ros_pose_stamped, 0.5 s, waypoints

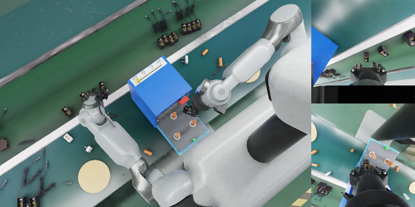R 232 -62 132, 15 8 -98, -48 88 0, 26. L 582 210 77, 56 -33 -76, 50 86 0, 45. Camera 89 247 1242, 22 -18 -96, -58 -81 1
right_pose: {position: {x: 0.2324, y: -0.0620, z: 0.1323}, orientation: {x: -0.249, y: 0.965, z: 0.022, w: 0.085}}
right_gripper: {position: 0.0260}
left_pose: {position: {x: 0.5823, y: 0.2102, z: 0.0774}, orientation: {x: 0.245, y: 0.906, z: -0.091, w: 0.332}}
left_gripper: {position: 0.0450}

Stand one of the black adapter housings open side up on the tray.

right_pose: {position: {x: 0.2330, y: -0.0523, z: 0.1183}, orientation: {x: -0.255, y: 0.963, z: 0.024, w: 0.083}}
right_gripper: {position: 0.0149}
left_pose: {position: {x: 0.5822, y: 0.2102, z: 0.0773}, orientation: {x: 0.245, y: 0.907, z: -0.091, w: 0.332}}
left_gripper: {position: 0.0460}
